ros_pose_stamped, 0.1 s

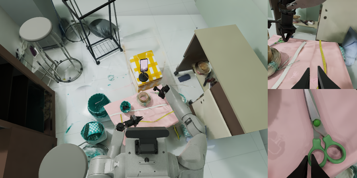R 641 -227 20, 11 19 -98, 87 -50 0, 6. L 376 -18 164, 41 -89 -20, -90 -43 8, 12. Camera 54 50 1511, 41 0 -91, -3 -100 -1
right_pose: {position: {x: 0.6406, y: -0.2267, z: 0.0204}, orientation: {x: -0.861, y: -0.497, z: -0.095, w: 0.058}}
right_gripper: {position: 0.0059}
left_pose: {position: {x: 0.3760, y: -0.0183, z: 0.1638}, orientation: {x: 0.668, y: -0.392, z: 0.519, w: 0.362}}
left_gripper: {position: 0.0117}

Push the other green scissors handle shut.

right_pose: {position: {x: 0.6387, y: -0.2346, z: 0.0174}, orientation: {x: -0.861, y: -0.498, z: -0.087, w: 0.056}}
right_gripper: {position: 0.0000}
left_pose: {position: {x: 0.3759, y: -0.0184, z: 0.1638}, orientation: {x: 0.668, y: -0.392, z: 0.519, w: 0.362}}
left_gripper: {position: 0.0123}
